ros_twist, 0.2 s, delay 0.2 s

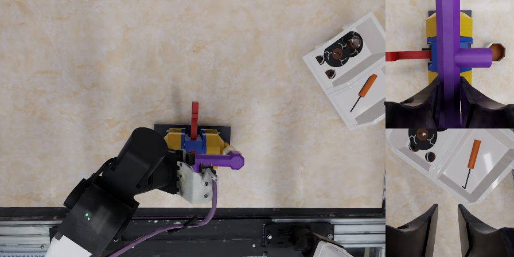R 385 -428 196, 52 -5 -85, -33 -93 -15, 28. L 267 33 193, -2 -67 -75, -100 3 -1, 24. Camera 401 23 783, -11 -3 -99, 0 -100 3

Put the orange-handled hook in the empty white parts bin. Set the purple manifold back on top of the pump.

right_twist: {linear: {x: 0.000, y: -0.002, z: -0.001}, angular: {x: 0.00, y: 0.00, z: 0.00}}
right_gripper: {position: 0.029}
left_twist: {linear: {x: 0.000, y: 0.000, z: -0.010}, angular: {x: 0.03, y: 0.04, z: 0.02}}
left_gripper: {position: 0.000}
